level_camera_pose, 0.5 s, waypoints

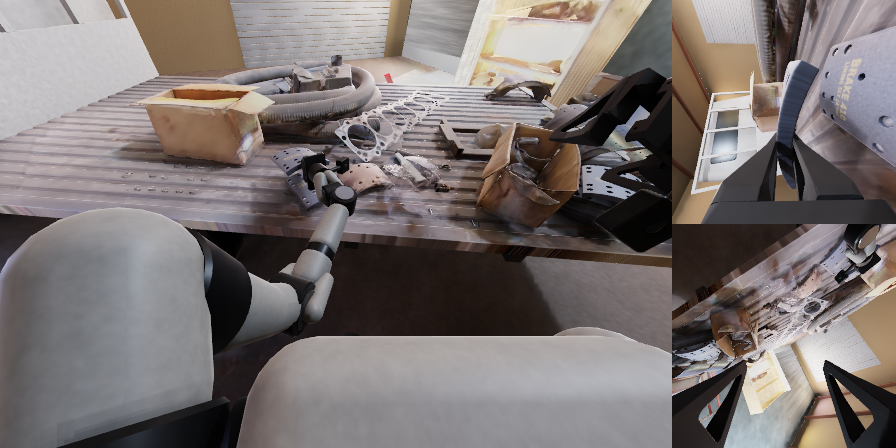R 316 142 261, -4 62 79, -85 -44 30, 89. L -96 391 652, -46 19 87, 9 98 -17, 16. Base. Camera 536, 0 72 70, 100 0 0
R579536315496562579415456530089 L476598413454519587509598483016 B500500500

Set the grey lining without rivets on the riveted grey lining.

L476598413454519587509598483000 B498476507
